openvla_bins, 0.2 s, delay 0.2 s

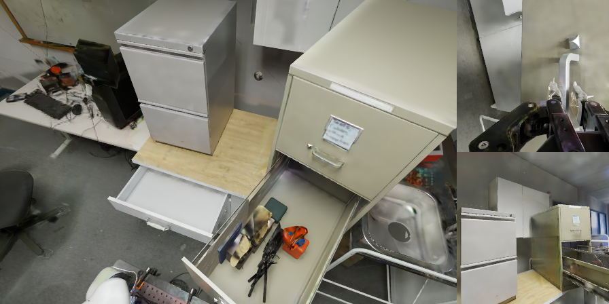R -7 527 713, 15 -23 96, 40 -88 -28, 13. Camera 1110, 0 -63 -77

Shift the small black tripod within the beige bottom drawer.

119 120 101 106 145 126 205
